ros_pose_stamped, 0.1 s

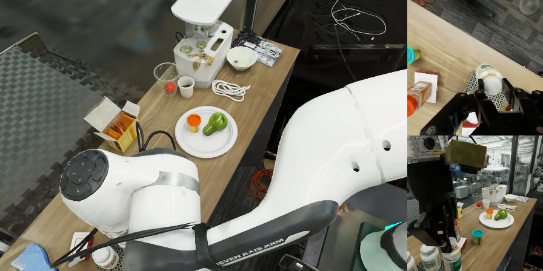R 549 314 191, -9 -7 -99, -52 85 -1, 27. Camera 372 400 851, 27 -48 -83, -87 -49 0
pose: {position: {x: 0.5493, y: 0.3139, z: 0.1912}, orientation: {x: 0.269, y: -0.962, z: 0.020, w: 0.051}}
gripper: {position: 0.0270}

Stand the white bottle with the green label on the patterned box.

pose: {position: {x: 0.5911, y: 0.3793, z: 0.1755}, orientation: {x: 0.264, y: -0.962, z: 0.018, w: 0.068}}
gripper: {position: 0.0000}
